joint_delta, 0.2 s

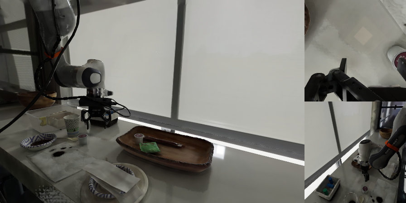R joints 15 17 1 -133 1 150 -27, 496 148 92, -2 2 -100, -67 74 3, 82. Camera 1 -468 407, 85 49 -21, 50 -86 3

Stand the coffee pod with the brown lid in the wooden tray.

R540492497482473518570501
